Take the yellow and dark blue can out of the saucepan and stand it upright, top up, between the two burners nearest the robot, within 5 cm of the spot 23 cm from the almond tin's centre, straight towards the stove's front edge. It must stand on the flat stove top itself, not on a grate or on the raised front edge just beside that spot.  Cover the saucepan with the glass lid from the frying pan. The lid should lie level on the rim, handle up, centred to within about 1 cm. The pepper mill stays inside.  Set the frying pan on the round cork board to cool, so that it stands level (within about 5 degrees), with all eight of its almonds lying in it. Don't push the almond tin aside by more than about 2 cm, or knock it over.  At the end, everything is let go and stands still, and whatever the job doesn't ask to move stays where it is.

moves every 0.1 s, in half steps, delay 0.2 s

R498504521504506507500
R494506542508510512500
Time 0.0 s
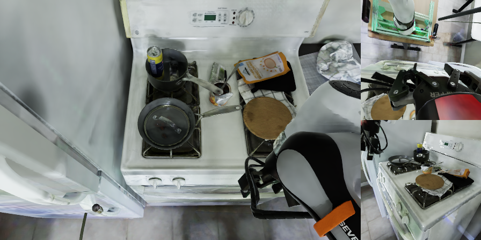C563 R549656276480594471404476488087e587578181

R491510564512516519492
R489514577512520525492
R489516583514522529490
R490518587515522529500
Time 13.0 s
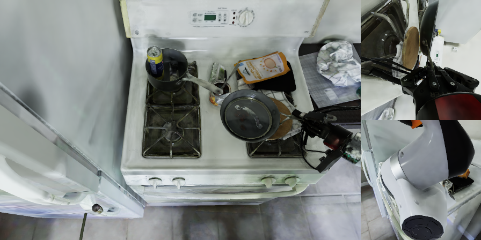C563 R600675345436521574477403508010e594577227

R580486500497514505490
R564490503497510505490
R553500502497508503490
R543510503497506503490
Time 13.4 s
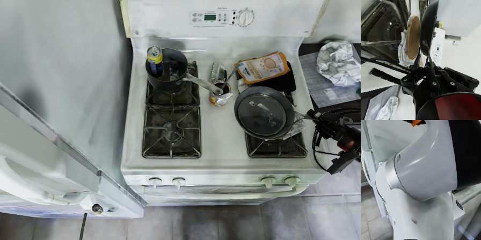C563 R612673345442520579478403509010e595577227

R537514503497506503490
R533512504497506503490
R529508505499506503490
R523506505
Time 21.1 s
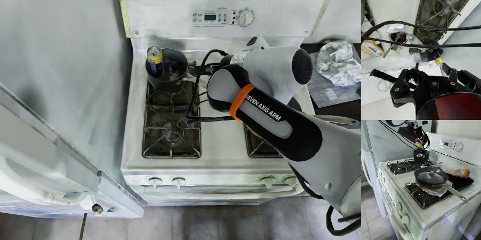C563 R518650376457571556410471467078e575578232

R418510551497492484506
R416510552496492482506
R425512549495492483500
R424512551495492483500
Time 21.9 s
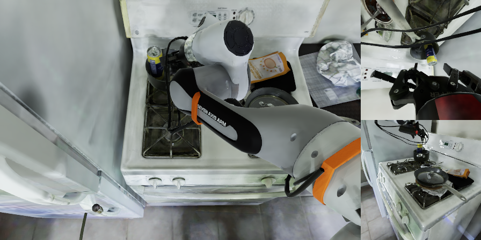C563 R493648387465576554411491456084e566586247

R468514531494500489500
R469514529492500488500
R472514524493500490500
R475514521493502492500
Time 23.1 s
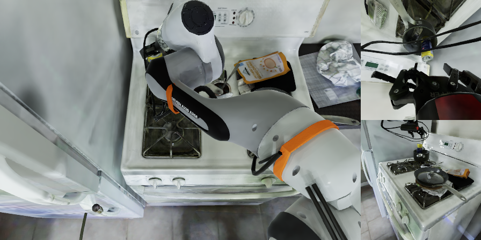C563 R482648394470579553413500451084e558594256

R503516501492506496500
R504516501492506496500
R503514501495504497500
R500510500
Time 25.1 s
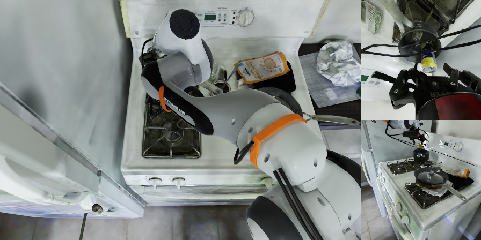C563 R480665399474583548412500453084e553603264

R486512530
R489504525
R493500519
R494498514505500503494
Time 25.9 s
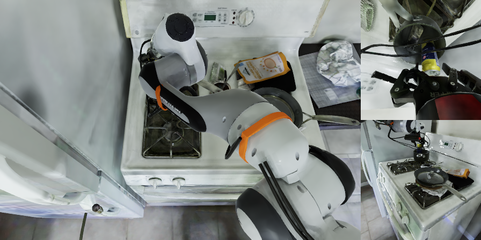C563 R478668403474583549412500453077e551609268

R498502507503500501495
R499500504503500501460
R501500502503500501460
R503500501500500500460
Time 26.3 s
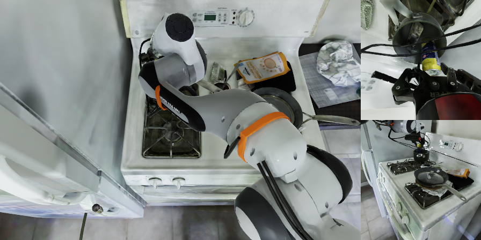C563 R477668404473582550412500453065e551610268

R502500499500500500460
R502500499500500500460
R502500499500500500460
hold
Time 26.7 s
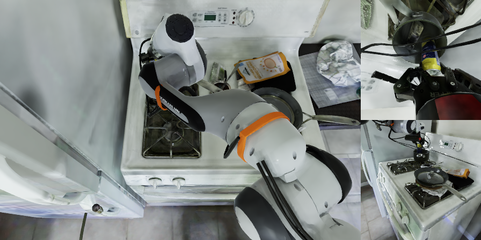C563 R477668405473582550412500453057e551610268

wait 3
R504476499
R506452498
R514416498
R520384496
R530356490
R539338485
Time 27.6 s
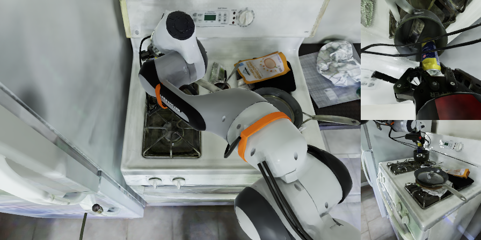C563 R478660406473581552411500453057e552608268

R531376484
R520422483
R506464486496496499490
R498488488496494499490
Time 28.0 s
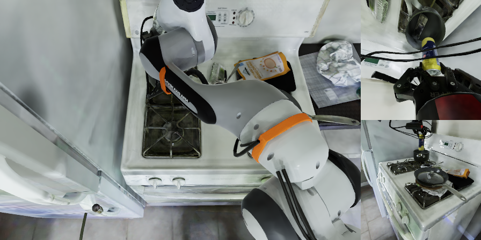C563 R483644406474581553411501455057e553606266

R496492489496494499490
R496490489496494501490
R495488491
R494488494
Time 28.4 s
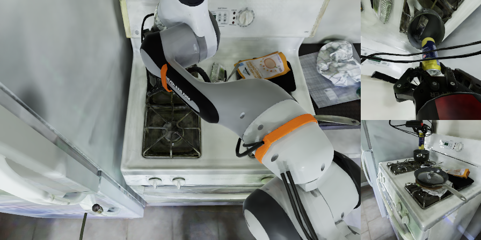C563 R483644405474582551411501454057e554605266

R496490493
R496494495
hold
hold
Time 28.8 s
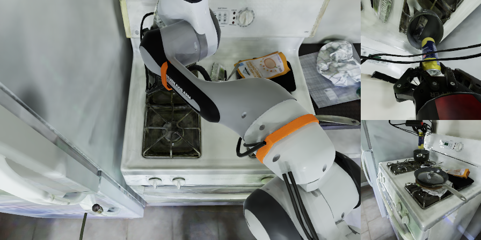C563 R483642404473582550412500453057e554605266

hold
hold
R514500477
R528500455
R540500435
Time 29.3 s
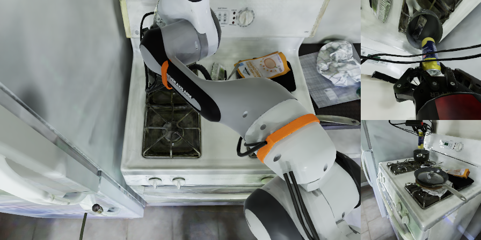C563 R483642404472582550412499452057e555604265

R550498419
R554500407
R556502400
R558504400
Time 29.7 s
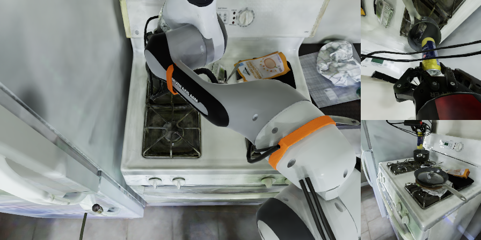C563 R487642397473582549412499452057e558596258

R558506400
R561510403
R562510405504502501490
R563512408
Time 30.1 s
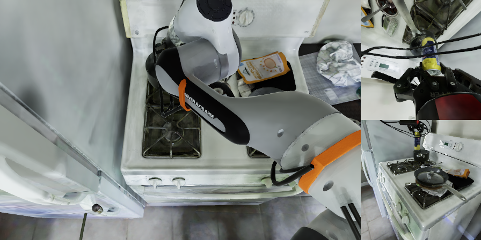C563 R495642383473583549412499452057e565585246

R564512410
R564512412
R565512414
R566514418
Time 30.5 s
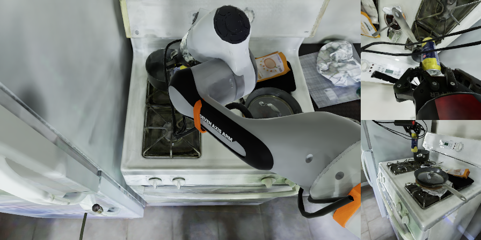C563 R502644372473583549412500452057e571579235

R565514421505502503490
R566516424505502503490
R567516426505502503490
R568518430505504503490
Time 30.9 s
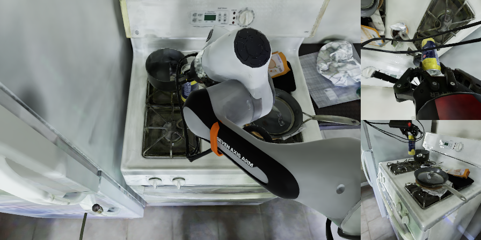C563 R509647362474584548412500452057e575576225

R570518431507504502490
R571520433508502504490
R572520435508502504490
R572522437508502504490
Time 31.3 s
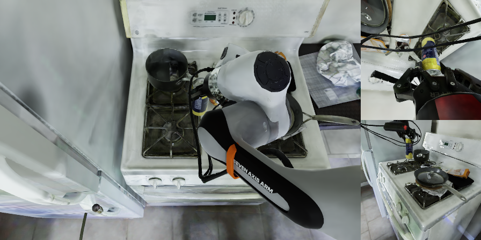C563 R518651352474584548412500453057e580574216

R571520440508502504490
R569520440508502504490
R567520441508502504490
R566526443508504504490
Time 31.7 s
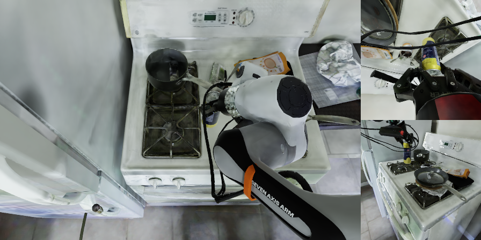C563 R527656343474584548412500453057e584574207

R562530445508504504490
R554542453508502504490
R547548462508502504490
R533534477508502504490
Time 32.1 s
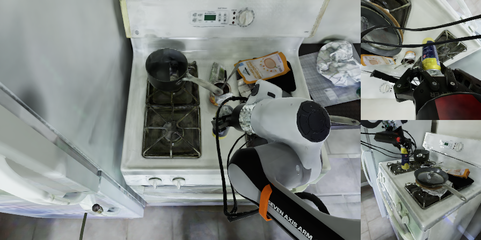C563 R536663334474584548412500453057e588574200

R519534488508502504490
R510530497508502504490
R504528501508502504490
R502522506506500505490
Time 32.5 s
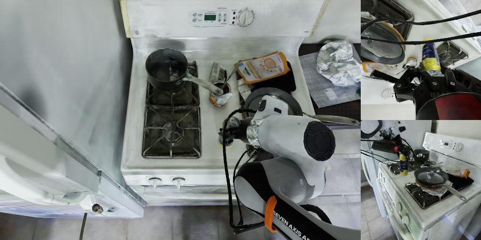C563 R540671330475584548411500454057e590574198

R499520511506500505490
R498516513506500505490
R497516516506502505490
R496510514506502505490
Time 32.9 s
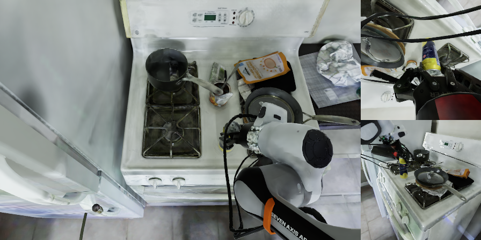C563 R541675329474584548412500453057e590574200

R496510514508502504490
R496510514508502504490
R496512514508502504490
R496508514505502503490
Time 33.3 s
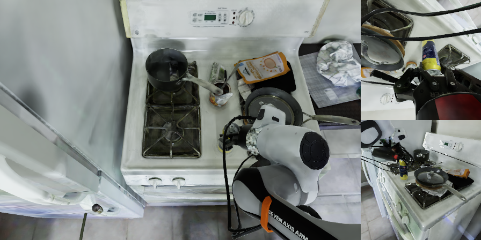C563 R541678329474583549411500453057e589574202

R498502513505502503490
R500502513
R500502513
R500502513
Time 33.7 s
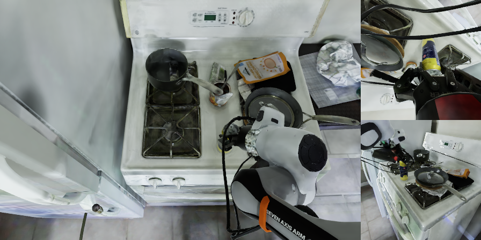C563 R540679329474583549411500454057e589574203

R500502513
R499502511
R498502507
R499502504
hold
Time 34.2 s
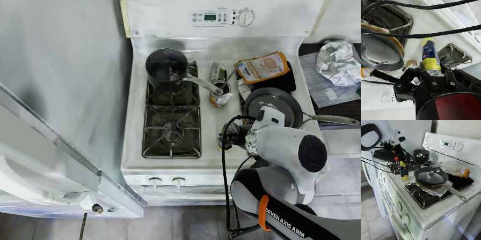C563 R540679331474582551411500454057e589574204

hold
hold
R500502500500498500525
R500502500500498500525
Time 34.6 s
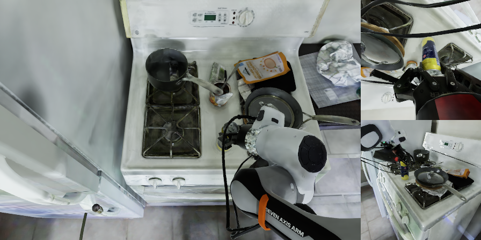C563 R540679331474582551411500454057e590574204

R500502500500500500525
R500502500500500500518
R497500499500500500508
hold
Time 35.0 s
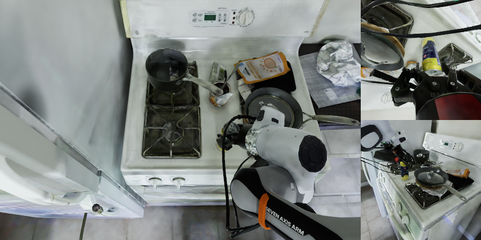C563 R540679331473582551411500454083e590574205

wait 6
R502470493
R506442486
R516410478497500499500
R530390469
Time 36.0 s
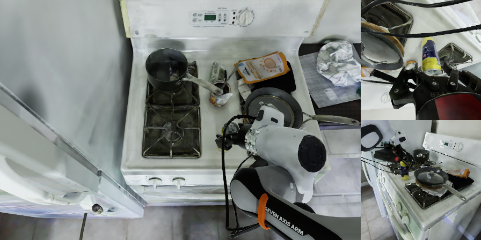C563 R539677332473581552412500453082e590574202

R553398475495500497500
R570416482494500495500
R583450497494498494491
R591478509493496492491
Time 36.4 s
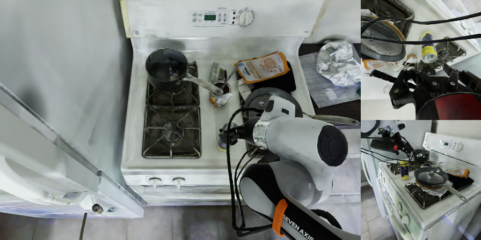C563 R542662330471581551412498453082e593576194

R597498520493496492490
R596510524493496492500
R593514527493496490493
R589516530493496490500
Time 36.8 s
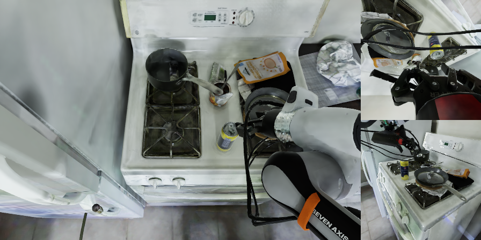C563 R554658332471582550412498452069e596577190

R588514533491494490492
R591514534491494492500
R589514535491494492493
R586514533492496494500
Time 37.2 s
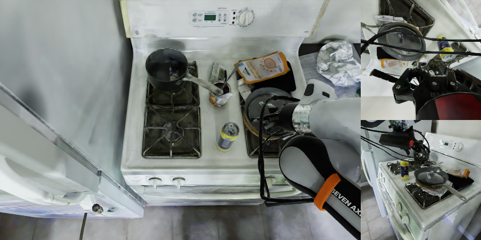C563 R566659337472583548413499450060e597576194

R558512524492496496500
R549512522492496496495
R544510520493494498495
R543510518491494499500
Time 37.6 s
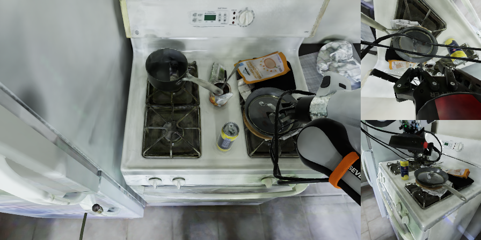C563 R576660341474584547414501450055e597576198

R535508512494496500500
R531508511494496500500
R526508509494496500500
R526508509494496500500
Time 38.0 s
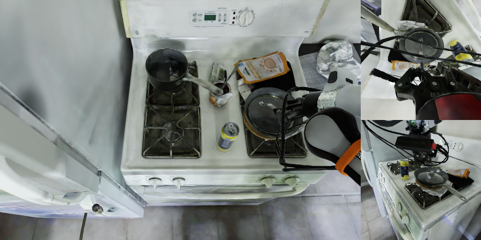C563 R582661344474585546414501449052e597575201

R526506509494498500500
R523506507494498500500
R523506505494498500500
R523506505494496500500
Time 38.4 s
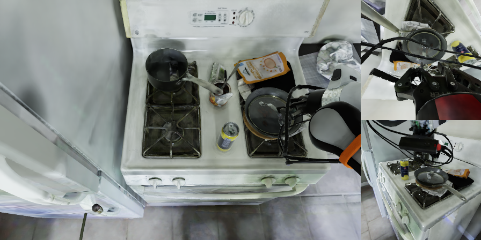C563 R585661345474585545414501448052e597575203

R520506504494496500500
R515506501494498500500
R510506499
R506506498
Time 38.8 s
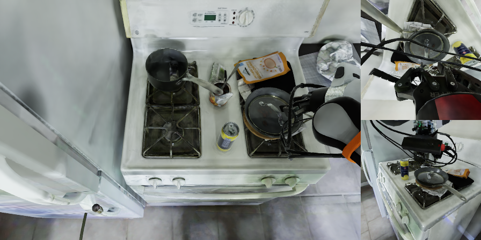C563 R587661346474586544415501448052e597575204

R505506496
R505506496
R506504498
R506502498
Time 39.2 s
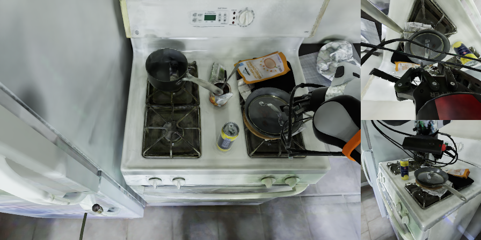C563 R587662346474586543415500448052e597575205

hold
hold
hold
hold
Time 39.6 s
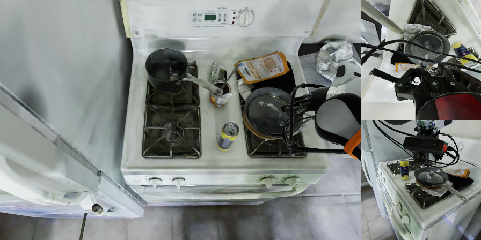C563 R588662346473587542415499447052e597575205

R496524508502496499500
R494548514502494499500
R490570522502494499500
R491582530502494499500
R488584535
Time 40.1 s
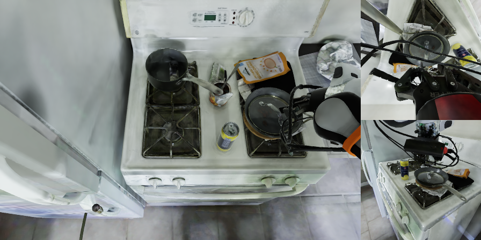C563 R587666347471587540417498444052e596575209

R489580537
R491566537505500494500
R494554535505502494500
R498536528505502494500
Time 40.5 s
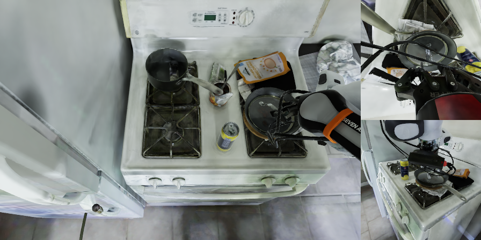C563 R583679351469587539419497442052e592575219

R503524522503504497500
R507512517503504497491
R508504512503504497491
R509502508506504498489
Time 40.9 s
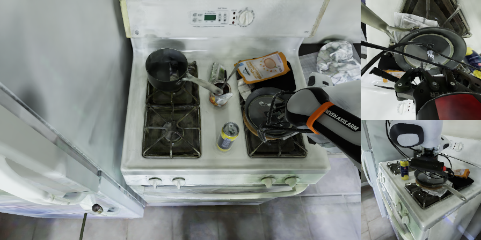C563 R582683353470587539419498442049e589575223

R506502506504504499495
R506502505504504499490
R506502505504504499495
R505504503504502499491
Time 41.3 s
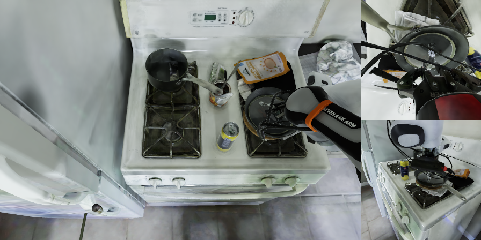C563 R582683354470587539419498442037e588575224

R503504501502502499495
R501504497502500499469
R501504496500500500472
R499502496500500500476
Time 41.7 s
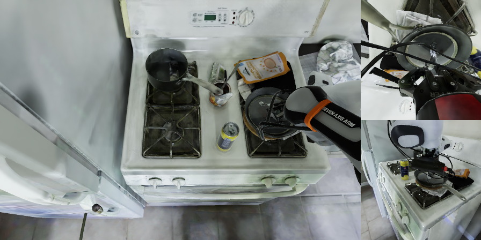C563 R583683355471587541418500443020e588576225

R499500496500500500483
R499500496500500500483
R499500496500500500483
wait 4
R499484496
R501466496
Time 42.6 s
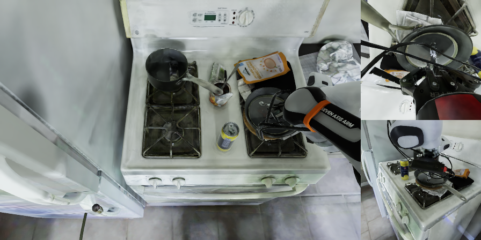C563 R583683355472587541418500443016e588575224

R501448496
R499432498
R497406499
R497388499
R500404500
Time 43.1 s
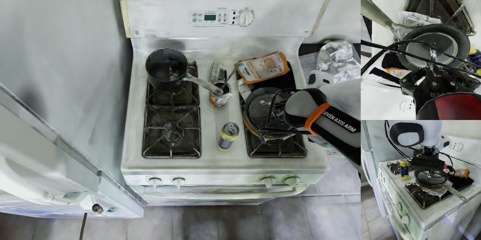C563 R583679354473587541418501443016e590575222

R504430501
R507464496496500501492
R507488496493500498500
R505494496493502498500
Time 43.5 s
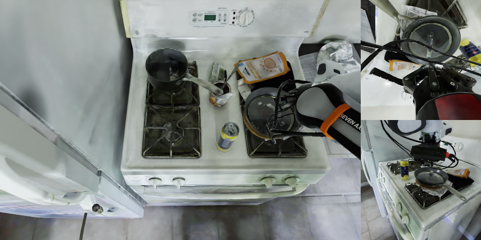C563 R582668355470585543418501443000e593575216

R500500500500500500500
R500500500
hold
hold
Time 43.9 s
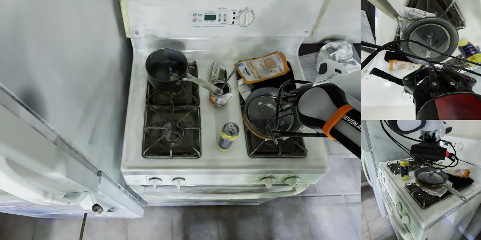C563 R582668354471586543418500443000e594575216

R506510494500498500540
R513520488499498498540
R517534482497496499540
R521542481497496499535
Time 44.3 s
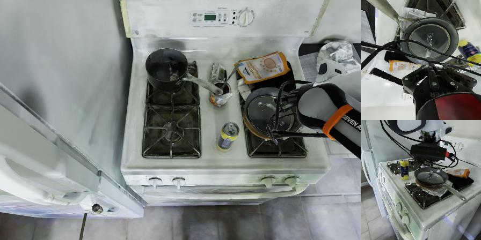C563 R583669353471586542418500443013e594575216

R512552492499496498525
R506560505500496500516
R499560517502498499506
R496556527
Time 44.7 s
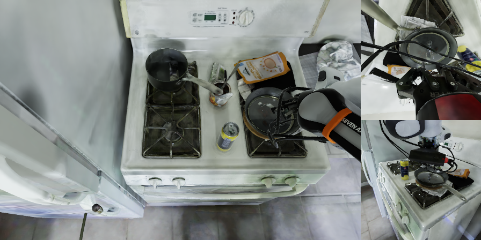C563 R584675350470587539419499441048e593575217

R495542529
R496528527
R500514525503500497495
R503504524504500499495
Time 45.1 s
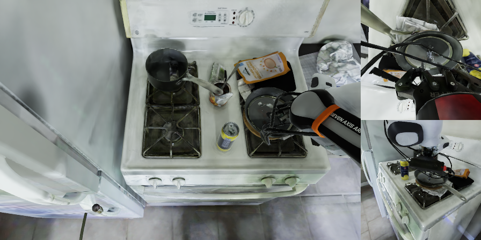C563 R582683351470587538420498440047e590575222

R505498522506500498491
R504498520506500500495
R504498518504500501491
R504498518
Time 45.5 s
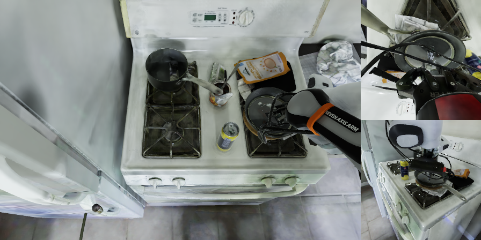C563 R583683352470587539420499440037e589575223

R503500516504500499490
R502502512501500497495
R500502506501500497468
R499502504500502500472
